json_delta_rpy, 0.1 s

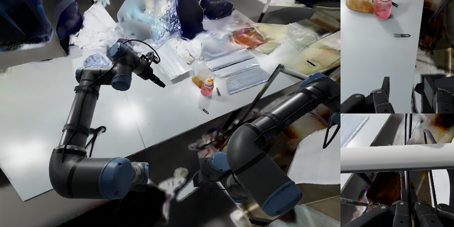R 160 -827 501, 40 -40 -83, -69 -72 1, 5. L 420 -6 442, 12 -55 -82, -84 -50 22, 48. Camera -181 -19 1086, 52 -3 -85, -8 -100 -1

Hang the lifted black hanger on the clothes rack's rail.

{"right": {"position": {"x": -2.4, "y": 2.0, "z": 0.6}, "rotation": {"roll": -0.7, "pitch": -0.6, "yaw": 0.0}, "grip": 0.00}}
